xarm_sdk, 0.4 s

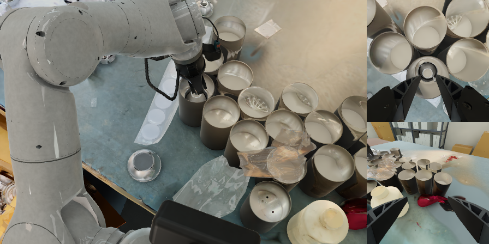R 255 -422 245, 76 29 -58, 36 -93 1, 89. L 484 151 167, 12 -15 -98, -78 -62 0, 44. Camera -2 1 989, 41 16 -90, 36 -93 0
right.set_servo_cartesian([255.4, -421.7, 245.2, 179.4, -54.3, 21.8])
right.set_gripper_position(844)
left.set_servo_cartesian([483.9, 150.7, 166.8, -179.9, -11.0, -51.7])
left.set_gripper_position(415)

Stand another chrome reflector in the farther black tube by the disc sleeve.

left.set_servo_cartesian([484.2, 150.6, 194.6, -179.8, -11.1, -51.8])
left.set_gripper_position(413)
